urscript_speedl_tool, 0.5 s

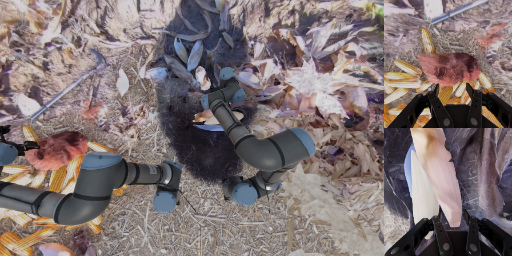R 275 1125 355, 18 95 -26, -12 29 95, 59. L -773 920 39, 0 100 0, 91 0 42, 74. Camera 1144, 4 98 17, 100 -4 0

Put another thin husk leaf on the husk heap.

speedl(in_tool([-0.001, 0.000, -0.005, -0.01, 0.00, 0.00]), a=5) # right
rq_move(220) # right
speedl(in_tool([0.000, 0.000, 0.000, 0.00, 0.00, 0.00]), a=5) # left
rq_move(38) # left
